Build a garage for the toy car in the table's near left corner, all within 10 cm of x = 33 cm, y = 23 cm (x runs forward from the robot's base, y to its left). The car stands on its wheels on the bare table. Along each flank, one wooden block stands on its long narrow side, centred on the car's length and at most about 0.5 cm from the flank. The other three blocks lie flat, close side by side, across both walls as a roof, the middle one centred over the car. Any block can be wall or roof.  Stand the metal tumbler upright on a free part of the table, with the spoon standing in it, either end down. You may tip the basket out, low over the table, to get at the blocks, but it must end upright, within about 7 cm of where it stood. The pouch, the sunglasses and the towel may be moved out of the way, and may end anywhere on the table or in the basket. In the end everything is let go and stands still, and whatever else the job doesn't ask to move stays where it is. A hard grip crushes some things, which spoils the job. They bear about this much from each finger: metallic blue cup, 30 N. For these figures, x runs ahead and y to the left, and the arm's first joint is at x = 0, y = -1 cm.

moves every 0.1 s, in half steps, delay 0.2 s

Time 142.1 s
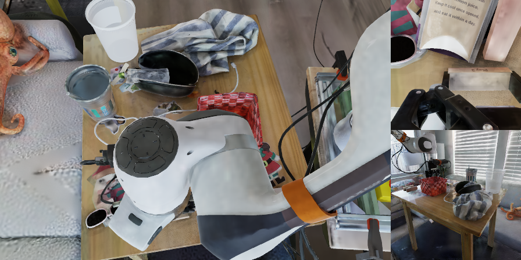C563 R481658284498600500597502523074e589551320

R649448522498410494490
R665470526495402491490
R670480525492400491490
R666480523492402491490e510516743
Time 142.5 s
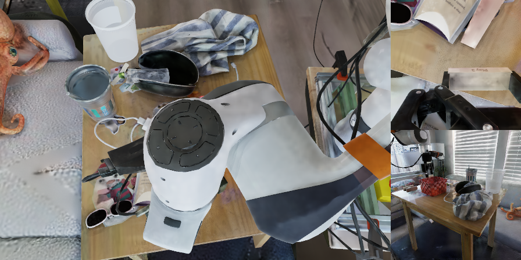C563 R492647285497600503584501554074e594545337

R654480522492406494490e506532723
R643480521493412495490
R629484520493420495490
R616486521495426497490
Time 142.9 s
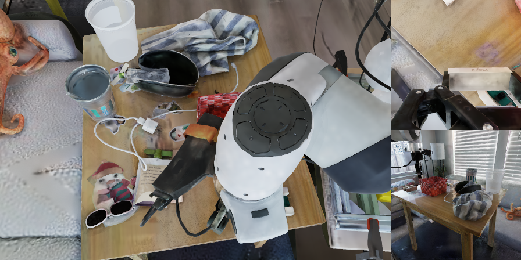C563 R512645287499600502549499587074e597544364

R599490523497434497490
R589492523500440500490
R573494524500450500490e491548593
R564496521501456502490e489548581
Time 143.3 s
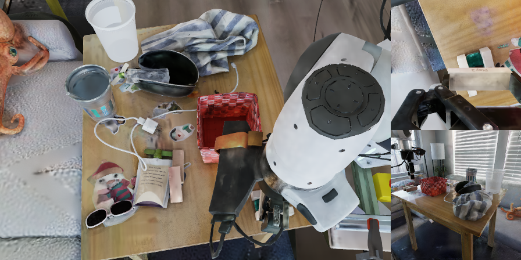C563 R530643288500600499511501599074e598549383

R550510520500466500490
R540524518500472500490
R524536519503482500490
R513542515503490500490
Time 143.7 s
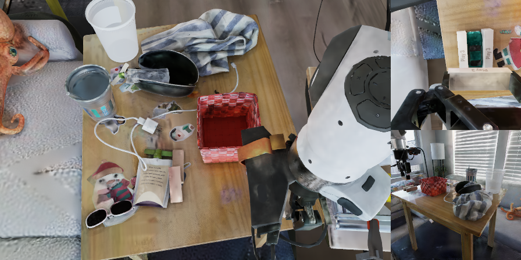C563 R537643289500600498494502600074e598553390

R504540510
R498536507
R495526504
R494518505
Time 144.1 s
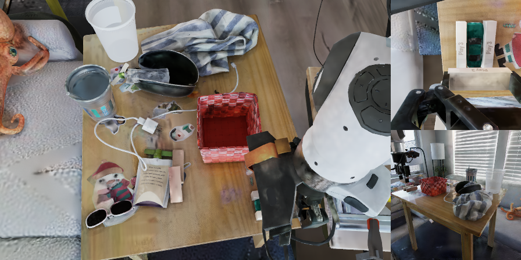C563 R540647290501600499488501599074e597555393

R493512504
R493510504
R493510504
R493510504
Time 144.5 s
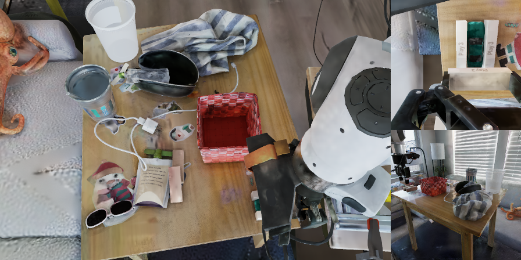C563 R540649290501600498488502599074e597555393

R494508502
R497506503
hold
hold
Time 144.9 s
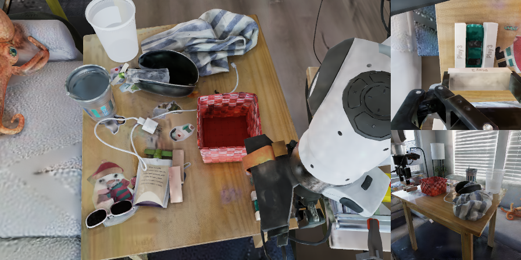C563 R539650291501600499487501599074e596555393

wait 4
R503504500
R503512500
R503518500
R500522500
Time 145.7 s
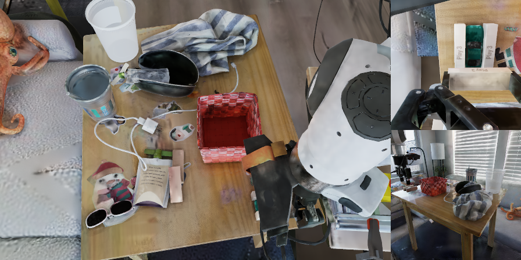C563 R539650291500600499487501599074e596555393

R500518500
R500518500
R497518500
R497518500
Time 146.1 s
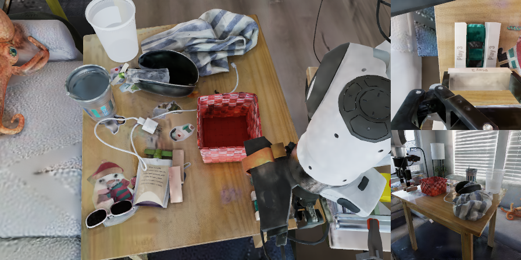C563 R540653291501600498487502599074e595555393

R497518500
R496514501
R494510500
R494506500
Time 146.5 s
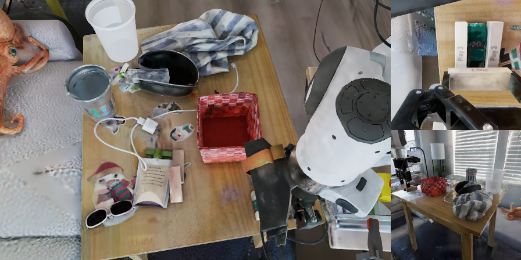C563 R540655291501600498487502599074e595555393

R494504500
R494504500
R494504500
R494504500
R494502500
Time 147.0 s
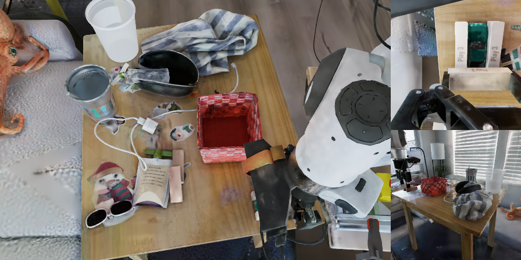C563 R540655291501600498487502599074e595555393

R494500500
R497498500
hold
hold
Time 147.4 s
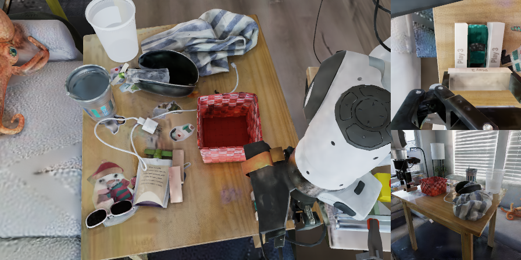C563 R540656291500600499488501599074e595554392

hold
hold
R500498500500500500515
R500498500500500500515
R500498500500500500515
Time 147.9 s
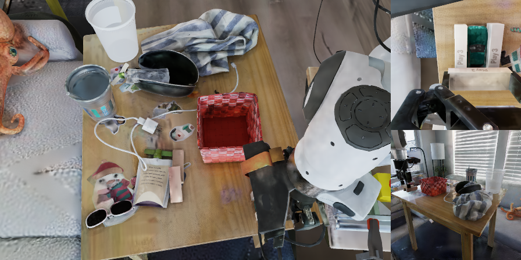C563 R539656291500600499488501599074e595554391

R501498502500500500508
hold
hold
hold
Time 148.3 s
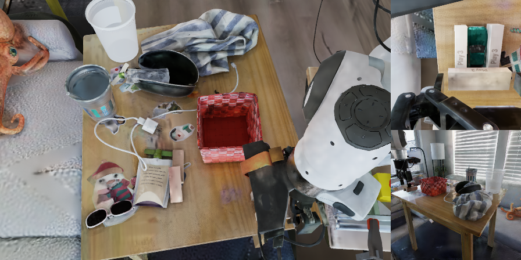C563 R539655290500600499488501599088e595554392

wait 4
R503486500
R503472500
R501446502
R503426503
R485438505500528497500
R470456505497554497500
R455478510499574496500e509482474
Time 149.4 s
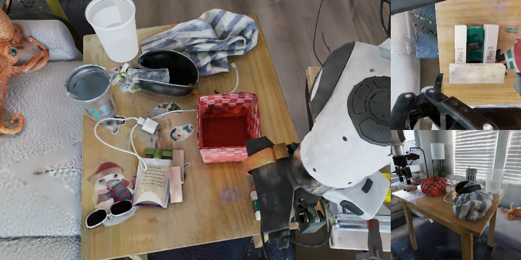C563 R539648290499600500490500599088e596555393

R448490511502582496500e508474461
R443496507502588496500
R440498504502590496500
R436500503503590497500
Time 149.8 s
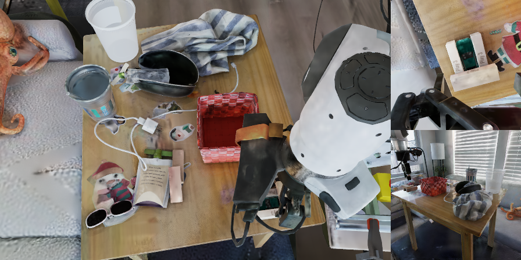C563 R533644291499600498528502596088e597554391

R432500501502590499500
R431502499502590499500e501466428
R429502501502592499500e496470429
R429502501503592500500
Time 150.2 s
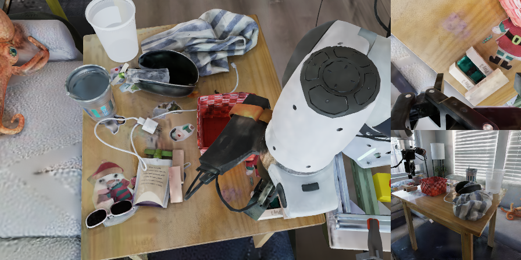C563 R526643292500600499563501578088e598550385

R429500501501592502500
R429502501504590505500
R429504501505590506500
R429506504507590508500
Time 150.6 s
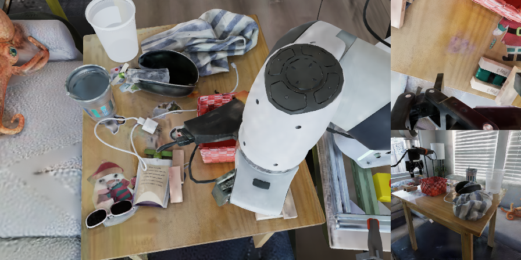C563 R518642293499600499591501542088e598547378

R430508502509590511500e495480415
R432510504510590512500
R432510504510590515500
R432512504512590516500
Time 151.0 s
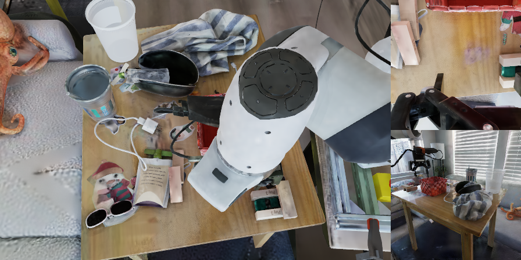C563 R509642293496600503600504498088e598544369

R430512505514590517500
R430514505516588518500
R430514505517588517500
R430514505517588517500
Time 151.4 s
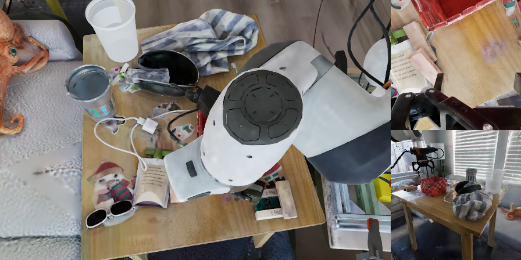C563 R502643294492599510589512456088e597543358

R431514507517588517500
R433512508519590515500
R435512511519590515500
R435510511520590514500
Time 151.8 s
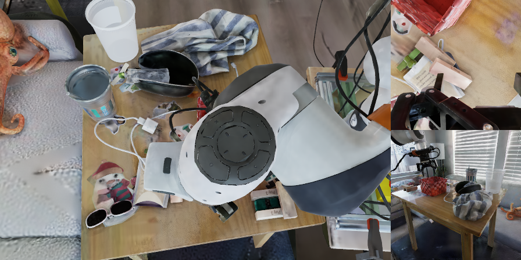C563 R494644294490598520560522423088e595543344

R433510511520590514500e472550346
R445528516516564510500e478546371
R459546520514538507500
R475550519511518504500
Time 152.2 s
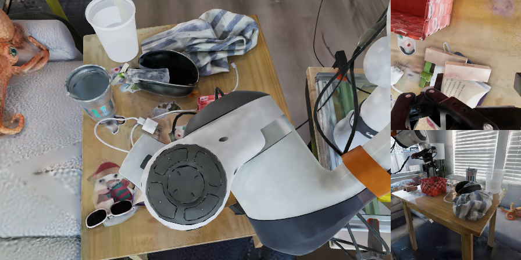C563 R487646295495596529521529407088e592546329

R485548519505508503500
R486536515503504503500
R489532515
R492522512
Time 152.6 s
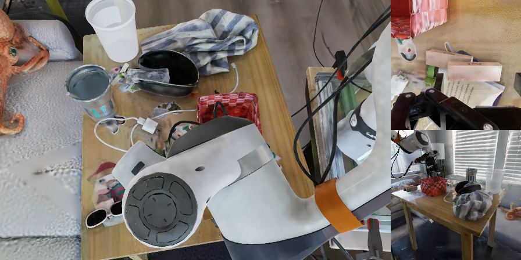C563 R483653297497594535510535407088e590551318

R492516509
R494512508
R492510507
R492508507
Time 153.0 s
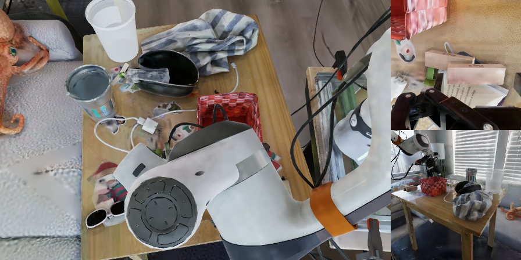C563 R483655298497593536510536407088e590551317

R492508507
R495508507
R497506505
R498504501
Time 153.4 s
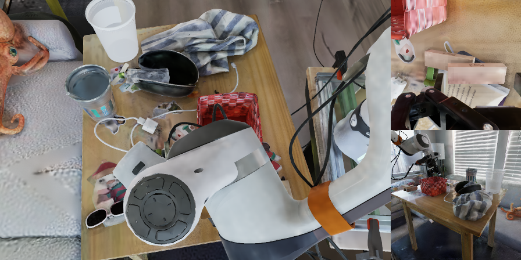C563 R483656299497594535509535407088e590551317

hold
hold
hold
hold
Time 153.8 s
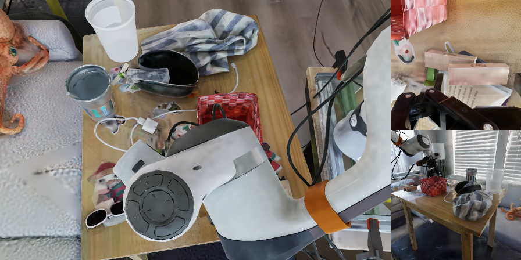C563 R482656299497594535508535407088e590552317

R498504501
R500508503
R500514506
R499518508
R499514508
R500510506
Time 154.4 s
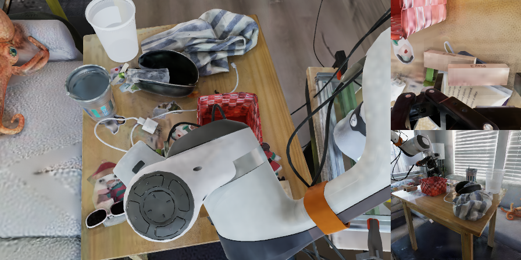C563 R482657299496594535509535407088e589552316

R500506503
hold
hold
hold
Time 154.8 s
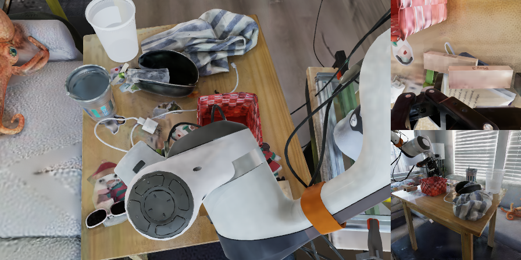C563 R482659300496594535509535407088e589552316

R500502500500500500460
R500500500500500500460
R502500499500500500460
R502500499500500500460
R502500499500500500460
